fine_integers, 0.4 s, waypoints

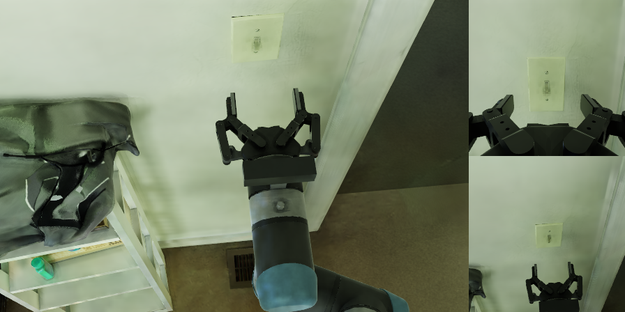R 523 -167 412, 95 -31 -1, -31 -95 0, 85. Camera 165 31 1164, 35 -15 -92, -39 -92 0
52312,-16739,41238,20578,-3324,20489,8480

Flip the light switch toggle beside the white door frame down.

done
